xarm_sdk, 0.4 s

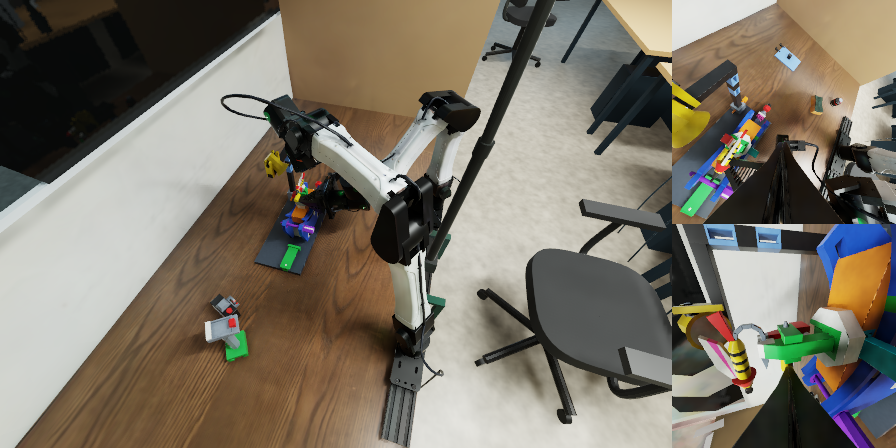R 383 -12 162, 96 8 -26, -26 -3 -96, 0. L 358 -67 288, 11 -71 -70, -78 -50 38, 0. Camera 117 508 782, 19 -59 -79, -95 -31 0
right.set_servo_cartesian([382.9, -12.4, 161.9, -105.3, -0.2, -85.1])
right.set_gripper_position(0)
left.set_servo_cartesian([357.6, -66.5, 288.1, 151.6, -37.6, -39.3])
left.set_gripper_position(0)

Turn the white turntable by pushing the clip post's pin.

right.set_servo_cartesian([381.4, -15.2, 161.1, -105.2, 0.4, -88.3])
left.set_servo_cartesian([357.5, -66.6, 288.0, 151.6, -37.6, -39.4])
